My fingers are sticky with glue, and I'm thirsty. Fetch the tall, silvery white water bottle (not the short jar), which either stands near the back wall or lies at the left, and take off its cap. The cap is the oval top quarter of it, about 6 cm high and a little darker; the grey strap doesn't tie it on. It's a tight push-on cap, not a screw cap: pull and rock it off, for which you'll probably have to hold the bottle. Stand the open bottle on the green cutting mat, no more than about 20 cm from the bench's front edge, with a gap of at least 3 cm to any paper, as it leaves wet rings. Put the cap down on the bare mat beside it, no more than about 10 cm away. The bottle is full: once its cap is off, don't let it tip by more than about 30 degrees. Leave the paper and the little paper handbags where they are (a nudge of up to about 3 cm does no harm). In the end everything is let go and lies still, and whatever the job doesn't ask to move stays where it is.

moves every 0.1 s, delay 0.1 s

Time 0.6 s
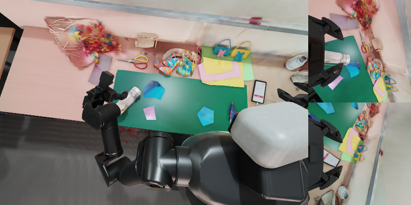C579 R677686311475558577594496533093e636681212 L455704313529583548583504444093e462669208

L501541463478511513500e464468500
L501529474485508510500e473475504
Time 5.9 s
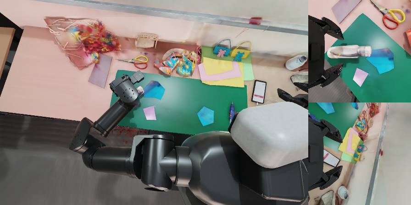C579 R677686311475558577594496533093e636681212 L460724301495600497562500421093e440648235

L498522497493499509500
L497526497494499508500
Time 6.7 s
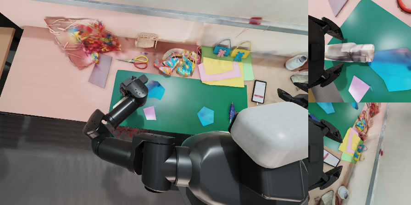C579 R677686311475558577594496533093e636681212 L458742300483598487564501423091e447655244

L501505500500500499460
L501502499500500500460
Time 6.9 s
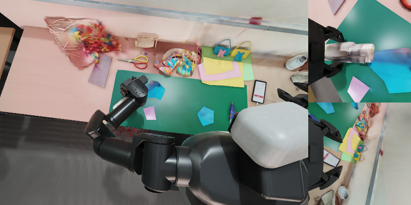C579 R677686311475558577594496533093e636681212 L459743300484598487564500423070e447656244

L501501499500500500460
L501501499500500500460
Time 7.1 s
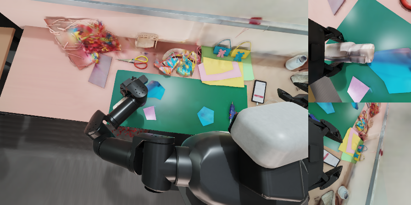C579 R677686311475558577594496533093e636681212 L459744300484598487564501423069e447656244

L501502499499500500460
hold
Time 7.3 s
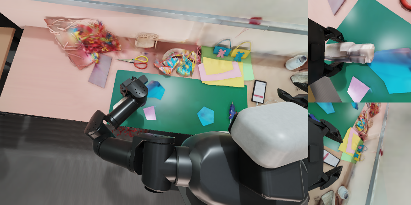C579 R677686311475558577594496533093e636681212 L459744300484598487564501423069e447656244

hold
hold
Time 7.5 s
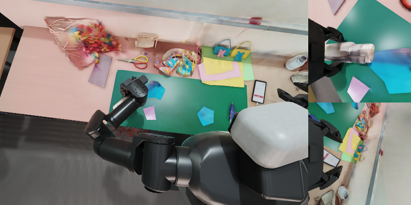C579 R677686311475558577594496533093e636681212 L459744300484598487564500423069e447656244

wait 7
L501499499
L501496499
L501489499501500499490
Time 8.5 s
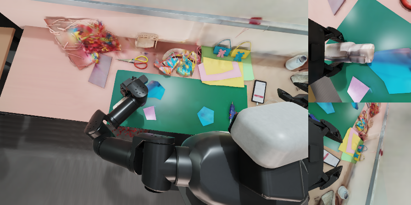C579 R677686311475558577594496533093e636681212 L459743300484598486564500423069e447656244

L500483502502500498490
L500475502504500495490
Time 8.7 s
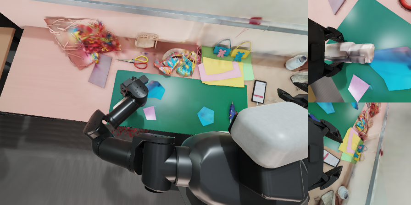C579 R677686311475558577594496533093e636681212 L459741299485598487564500423069e446655243

L501470502507500493490
L501470503508500493490
